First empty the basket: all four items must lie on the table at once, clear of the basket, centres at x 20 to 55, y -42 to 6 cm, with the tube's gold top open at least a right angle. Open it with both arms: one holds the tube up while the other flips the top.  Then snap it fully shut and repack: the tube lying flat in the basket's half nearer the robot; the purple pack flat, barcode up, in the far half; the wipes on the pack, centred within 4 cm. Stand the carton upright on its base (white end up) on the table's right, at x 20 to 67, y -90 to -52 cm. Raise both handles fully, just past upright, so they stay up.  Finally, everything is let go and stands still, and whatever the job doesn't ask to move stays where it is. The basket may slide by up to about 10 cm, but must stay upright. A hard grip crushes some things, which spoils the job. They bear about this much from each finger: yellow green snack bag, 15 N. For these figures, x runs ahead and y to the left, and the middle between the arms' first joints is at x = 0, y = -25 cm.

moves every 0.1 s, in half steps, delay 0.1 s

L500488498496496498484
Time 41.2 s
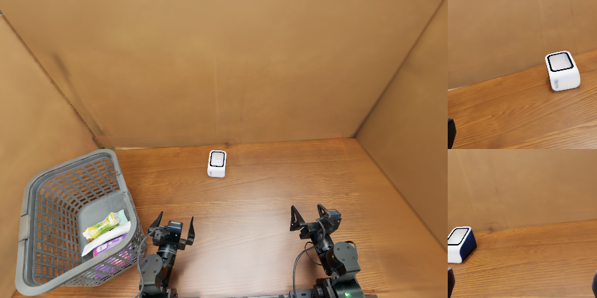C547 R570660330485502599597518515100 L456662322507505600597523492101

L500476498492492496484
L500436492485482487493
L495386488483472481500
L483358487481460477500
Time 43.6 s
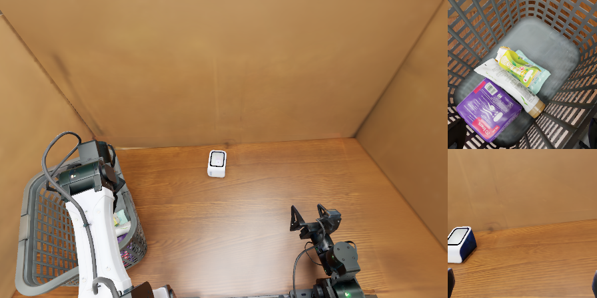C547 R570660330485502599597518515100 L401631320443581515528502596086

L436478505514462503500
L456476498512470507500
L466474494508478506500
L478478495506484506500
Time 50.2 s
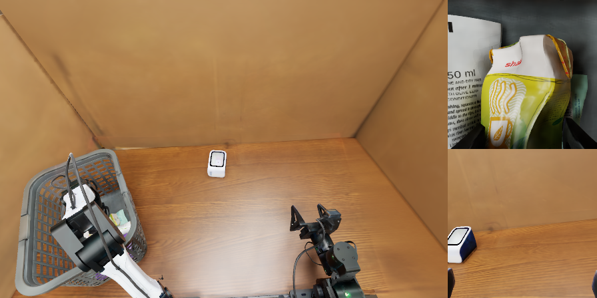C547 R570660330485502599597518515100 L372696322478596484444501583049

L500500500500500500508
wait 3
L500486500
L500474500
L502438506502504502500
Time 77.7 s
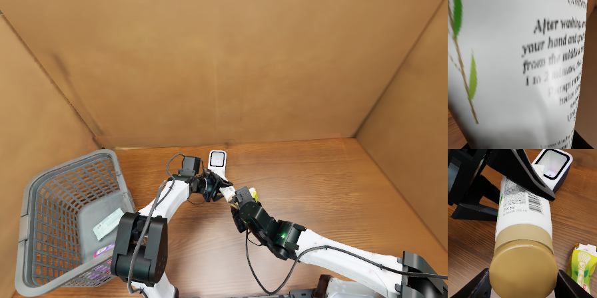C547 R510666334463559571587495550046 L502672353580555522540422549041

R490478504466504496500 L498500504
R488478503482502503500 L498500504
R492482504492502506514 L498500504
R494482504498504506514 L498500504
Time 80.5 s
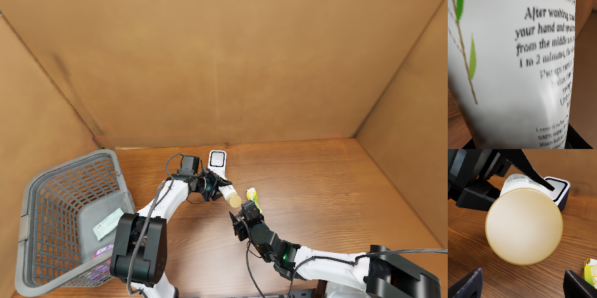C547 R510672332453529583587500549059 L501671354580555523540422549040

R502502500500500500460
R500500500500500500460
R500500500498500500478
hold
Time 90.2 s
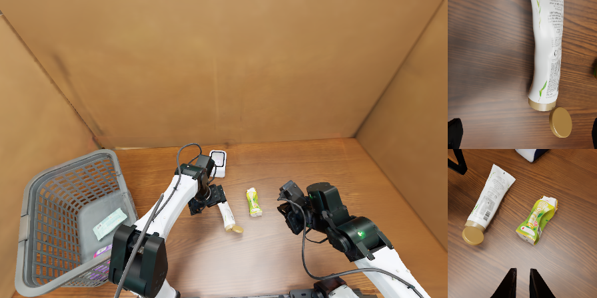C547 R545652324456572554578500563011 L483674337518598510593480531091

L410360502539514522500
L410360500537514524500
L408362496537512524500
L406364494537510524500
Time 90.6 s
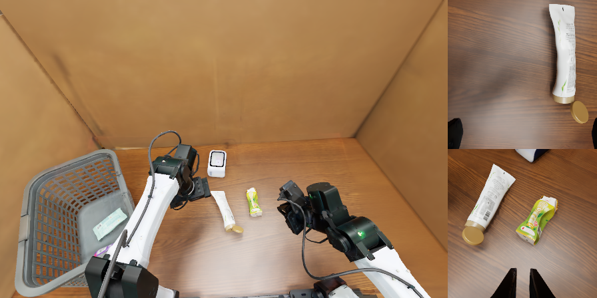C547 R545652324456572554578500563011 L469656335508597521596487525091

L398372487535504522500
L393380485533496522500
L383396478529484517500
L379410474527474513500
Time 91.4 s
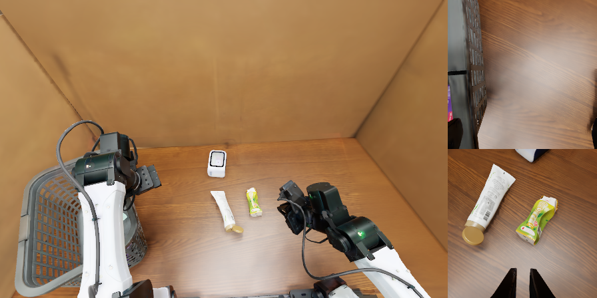C547 R545652324456572554578500563011 L430633330486592537586494550091

L407464474522448493500
L409466480522446493500
L409474486520444491500
L408480490521444489500
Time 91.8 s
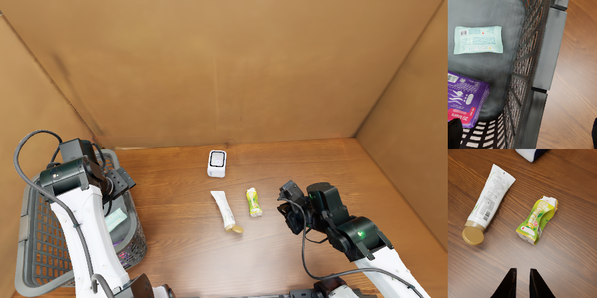C547 R545652324456572554578500563011 L412631324476591535567489574091

L410490492519442489500
L414494494516442491500
L422508498514442491500
L426522500510440492500
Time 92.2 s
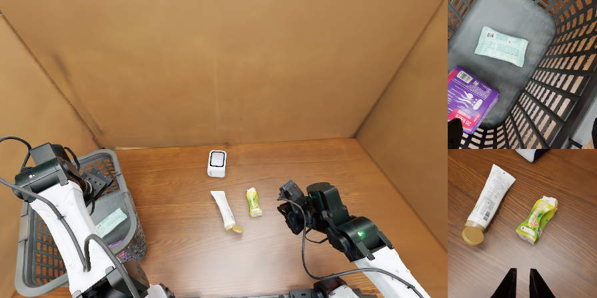C547 R545652324456572554578500563011 L396633322472591529540483590091

L436542503504438492500
L442562505498436492500
L455592510491436488500
L465616512485436485500
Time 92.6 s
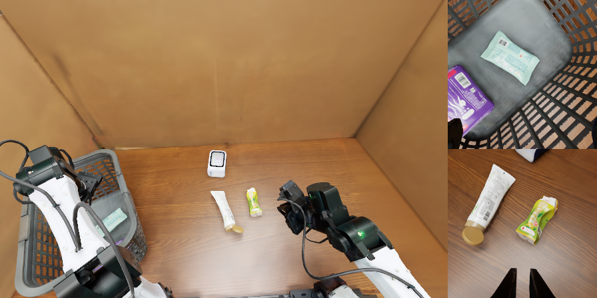C547 R545652324456572554578500563011 L386642324470593520511483598091

L473626517483436487500
L481626521480438489500
L487618521484444491500
L487614519486450493500
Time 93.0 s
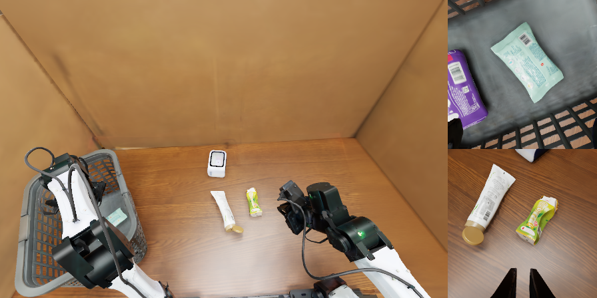C547 R545652324456572554578500563011 L382664327476597499480496598091

L491594512492464498500
L496580506496478502500
L502552502500488502500
L504534500500494502500
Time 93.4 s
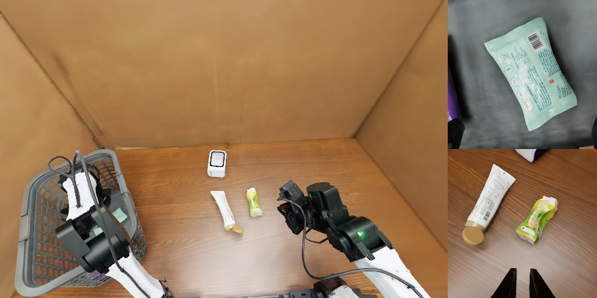C547 R545652324456572554578500563011 L380681329480598490463502593091

L504516500
L504508500
L504504502
L502502502
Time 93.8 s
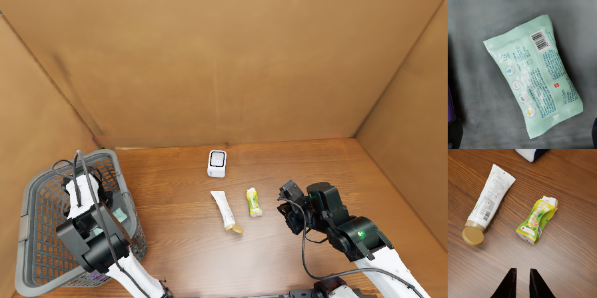C547 R545652324456572554578500563011 L380684328481598490461502592091

hold
L502502504
L504500502
hold
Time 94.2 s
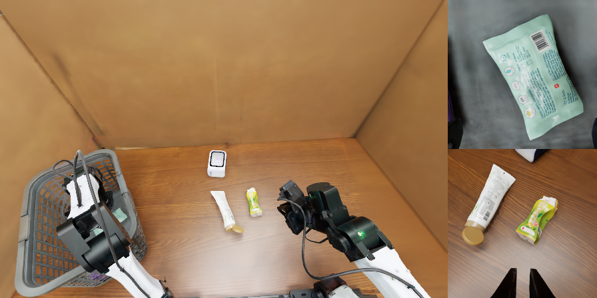C547 R545652324456572554578500563011 L380684328480597490461502592091

hold
L498496502
L498494502
L500494502
L500496502
L500496502
L498496502
L498496500
L498496500
L498496500
L498496500
L500496500
L500496500
L500496500
hold
L500496500
L500496500
L498498500502494498500
L496500500504490496500
L492508502512476493500
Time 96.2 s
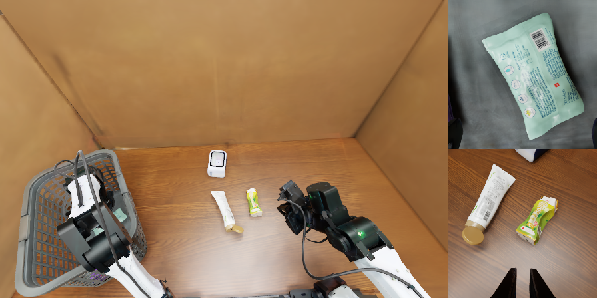C547 R545652324456572554578500563011 L380685329480597489461502592091

L488514503517464487500
L484520503523452483500
L480524505525446479500
L481540511525444477500
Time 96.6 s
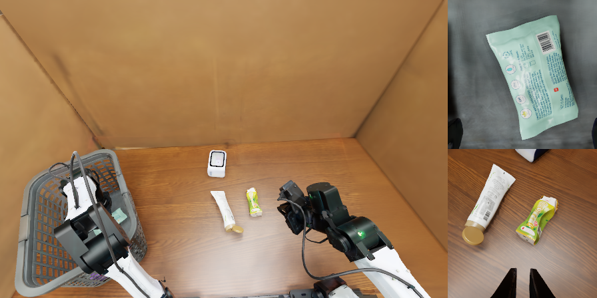C547 R545652324456572554578500563011 L379685328485599494447497584091

L481554515525444475500
L489576514519460479500
L496590510511474482500
L510596500503486482500
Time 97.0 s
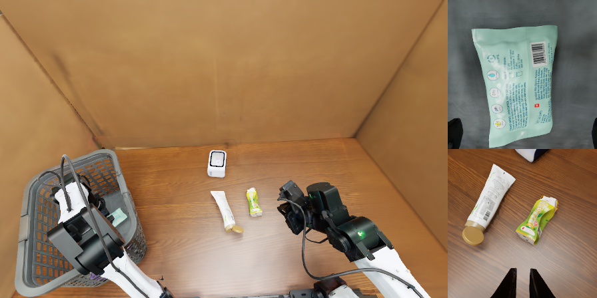C547 R545652324456572554578500563011 L374690330489599504428489569091

L514598495497492482500
L512580491497494484500
L510564490497494486500
L510548490497496488495
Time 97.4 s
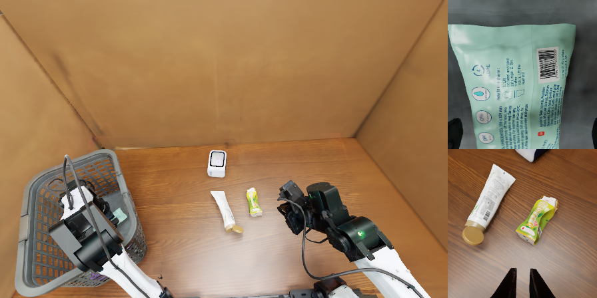C547 R545652324456572554578500563011 L375700331491599505426490566091

L508540490497496488495
L511538488497496488492
L511536488497496488492
L511536488497496488492
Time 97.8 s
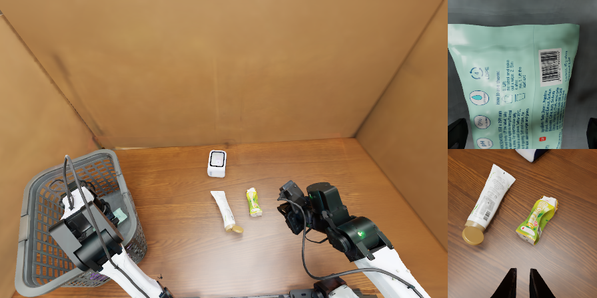C547 R545652324456572554578500563011 L375700331491599505426490566082

L508536490497496488492
L508530490496498490492
L506518494498498494492
L504506498500500496492
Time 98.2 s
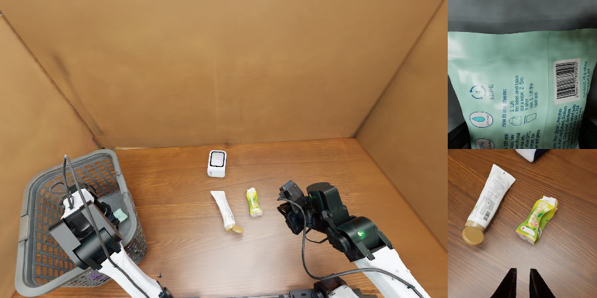C547 R545652324456572554578500563011 L375704330495600503424494565070

L502502500500500498492
L502502500500500498492
L500502500500500500492
L500502500500500500492
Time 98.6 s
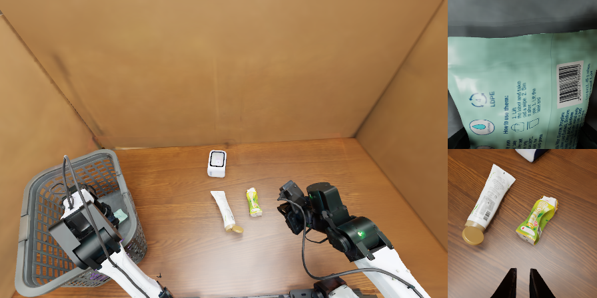C547 R545652324456572554578500563011 L376705330496600504424494565063

L500502500500500500495
L500502500500500500495
L500502500500500500506
hold
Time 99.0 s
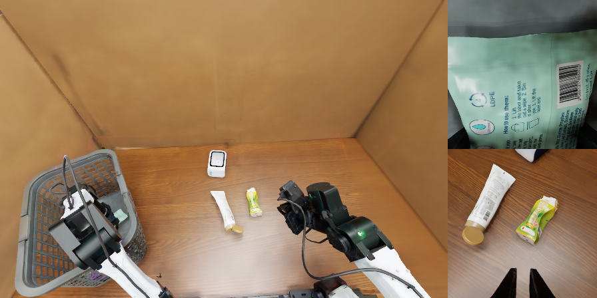C547 R545652324456572554578500563011 L376705330496600504424494565063

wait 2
L500488498
L500476498
L500440498500502502500
L498404498502504504500
L490362508507516514500
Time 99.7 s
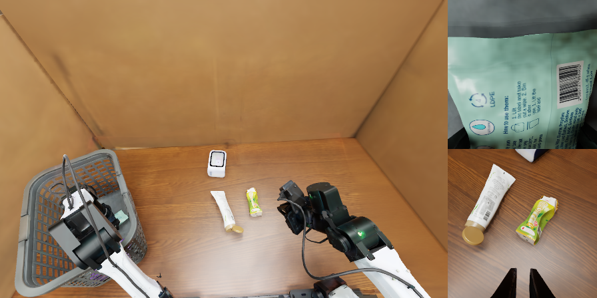C547 R545652324456572554578500563011 L378704327500600500424500565063

L479326519517526529500
L481302517522538537500
L489292514522546541500
L498298504518552541500
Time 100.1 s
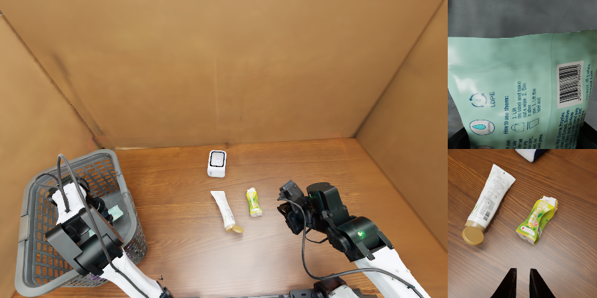C547 R545652324456572554578500563011 L378686327496600503431495572063

L504306496516554543500
L508312492514558543500
L514310491514558545500
L519310489514560545500
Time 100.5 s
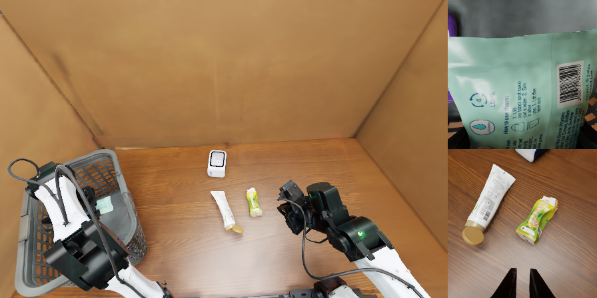C547 R545652324456572554578500563011 L380662325486598512450483585063

L525312489512562547500
L536330496514566549500
L548346504518568553500
L564370511512570547500
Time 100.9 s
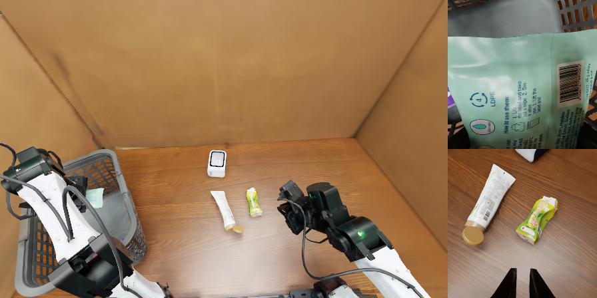C547 R545652324456572554578500563011 L383640324475594522479472594063

L571386517508570540500
L577408524502570536500
L583424526500570532500
L587432530500568532500
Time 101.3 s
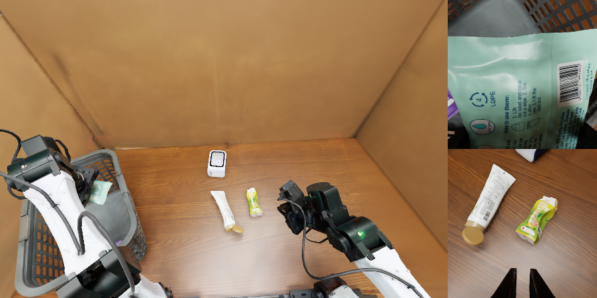C547 R545652324456572554578500563011 L392630328471590532515471595063

L589434530503568530500
L591438530503568530500
L589442528503566530500
L591444526503566530500
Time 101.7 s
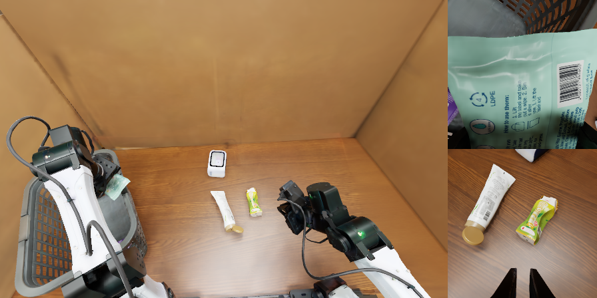C547 R545652324456572554578500563011 L405629336477590537548477585063

L589446526503566528500
L587450526507564530500
L583458530512564533500
L583478530503564528500
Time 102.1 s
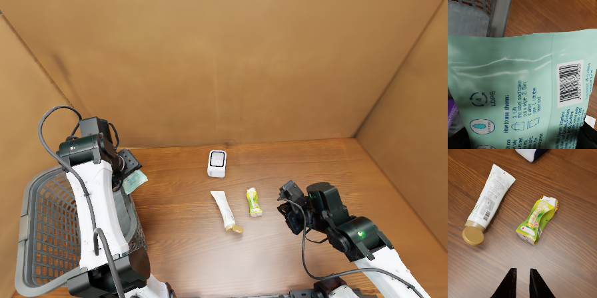C547 R545652324456572554578500563011 L420628344483589542575484564063

L585494520487564521500
L583520524483562519500
L578544540485560517500
L570570535479552511500
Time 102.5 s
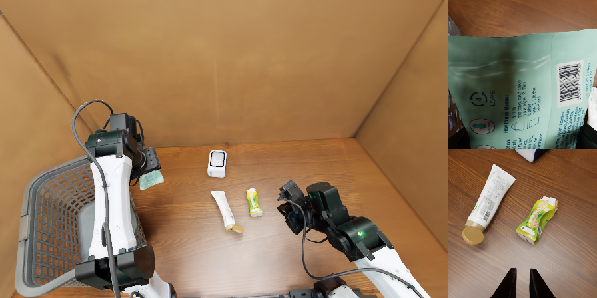C547 R545652324456572554578500563011 L434632349491591540592493538063

L563592525470546505500
L553606525472538503500
L551610522478534499500
L553608519480532497500
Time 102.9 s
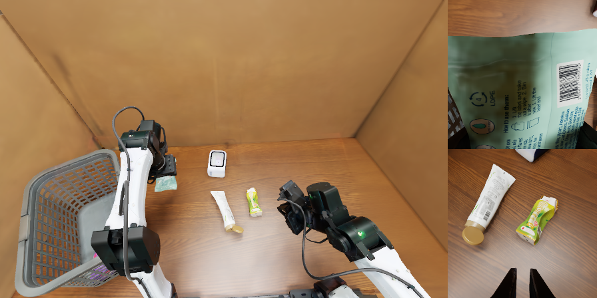C547 R545652324456572554578500563011 L443651355497597524598498519063

L555606517482530495500
L557608519482530495500
L557610519480530495500
L557610519480530493500
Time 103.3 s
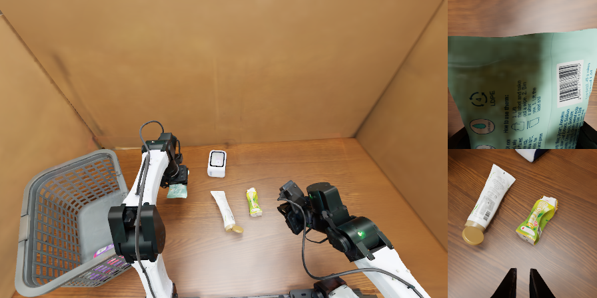C547 R545652324456572554578500563011 L450673358502599511600497507063

L555610521482530493500
L545606516486524493500
L537602512492520496500
L526588505498516498500
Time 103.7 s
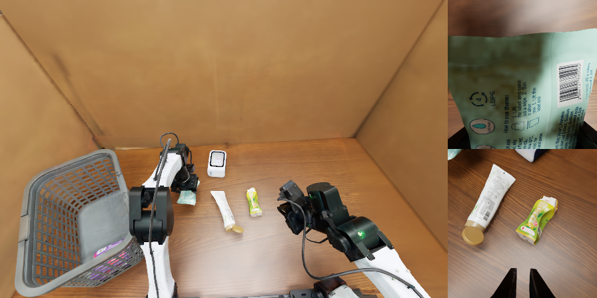C547 R545652324456572554578500563011 L457694361506600499600494497063

L518574501500512498500
L516548499502510498500
L514530501502508498500
L514512505502508498500
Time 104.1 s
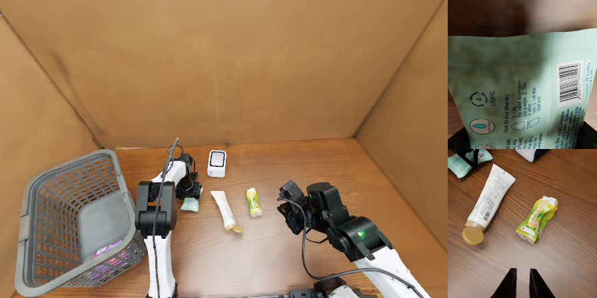C547 R545652324456572554578500563011 L458709361506600496600493494063

L514504507504508500500
L512498507504508500500
L512496505504508500500
L512496503502508500500
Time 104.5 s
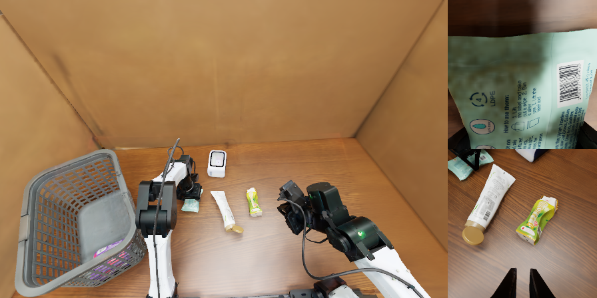C547 R545652324456572554578500563011 L458710361507600497600493494063

L512496503502508500500
L512494503502508500500
L512494503502508500500
L512496503502506500500
L508494502
L504496502
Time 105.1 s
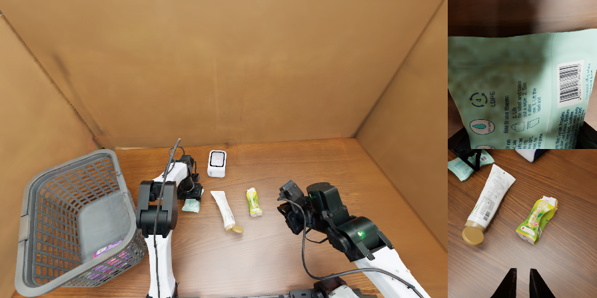C547 R545652324456572554578500563011 L459710361507600497599493492063

L502496502
L500496502
L498496502
L498496502
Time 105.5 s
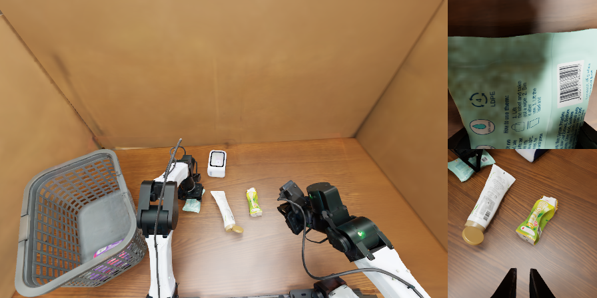C547 R545652324456572554578500563011 L460710361507600497599493491063

L498496502
L498496502
L498496502
L498496502
L498496502
L498496502
L498496502
L498496502
L498496502
L498496502
L500496502
L500496502
L500496502502500500522
L500494502502500500522
L500492502500500500512
L500492502
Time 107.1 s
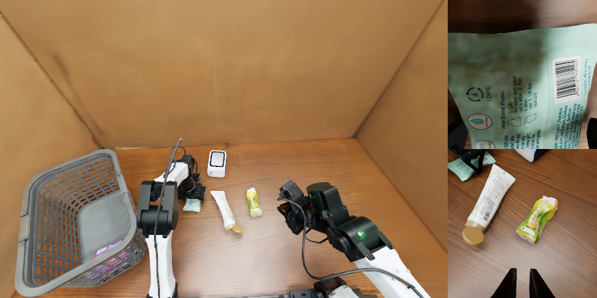C547 R545652324456572554578500563011 L460710361507600497599493491084

L500480502
L500468504
L498432508
L497400516510500500500
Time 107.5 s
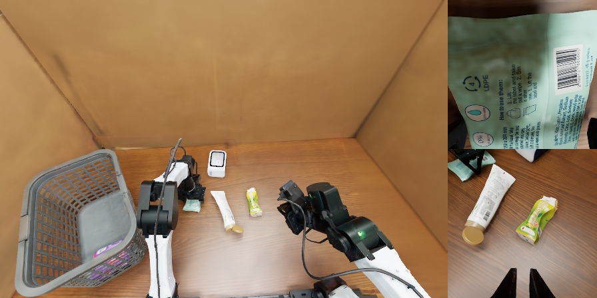C547 R545652324456572554578500563011 L460709359507600494599493491085

L489370518520496501500
L483356511526492503500
L472352497530486505516
L460354490532480506516
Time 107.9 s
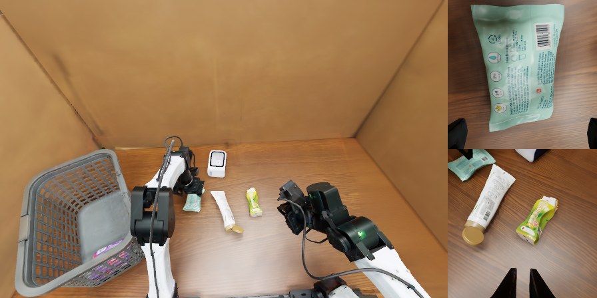C547 R545652324456572554578500563011 L460692358507600500599493491089

L453358482530476507507
L451366474526474507500
L451370474526474509500
L451364480530474509500
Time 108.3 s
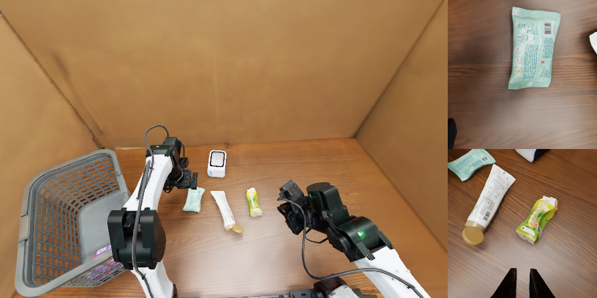C547 R545652324456572554578500563011 L454669353504599514600496501100

L449360480532474510500
L447358477532474510500
L435368469530466507500
L426378464528458505500
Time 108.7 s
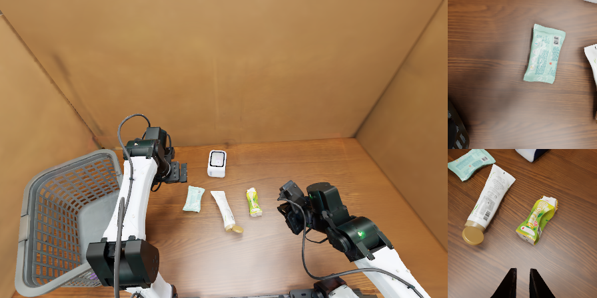C547 R545652324456572554578500563011 L447648349499596529599498513100

L414400458524448503500
L410418456522444499500
L408444454518440497500
L408458452516438495500
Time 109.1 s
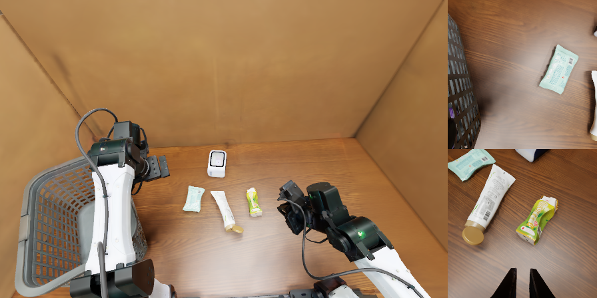C547 R545652324456572554578500563011 L434633342490592539593495537100

L410472452514438493500
L412482452512438491500
L414492452511438488500
L416500454509440488500
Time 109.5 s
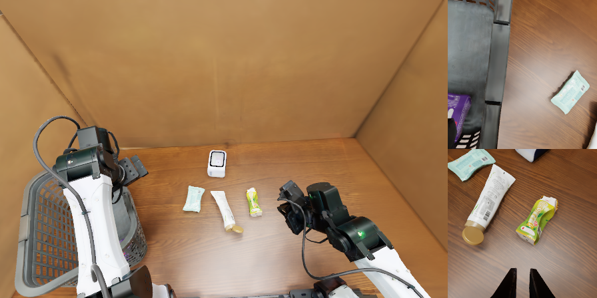C547 R545652324456572554578500563011 L419628334480589541575487565100

L416506456509440486500
L418508456509440486500
L422510454509440484500
L426514456507440482500
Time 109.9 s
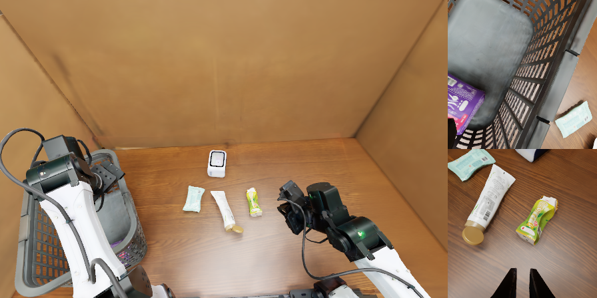C547 R545652324456572554578500563011 L404627325471588537549480585100

L434526457503440480500
L440536459499442478500
L450552460495442474500
L456562458491442472500
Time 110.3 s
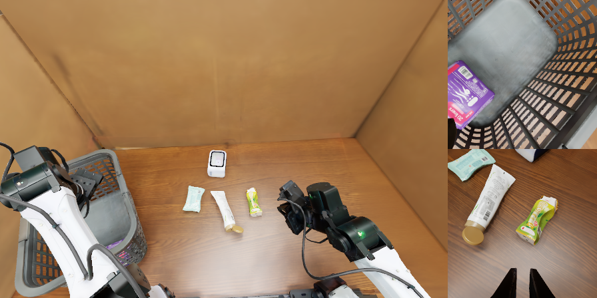C547 R545652324456572554578500563011 L394629317468590531520475595100

L470576457489444471500
L480586455489444473500
L490594453483446469500
L496594452481446469500
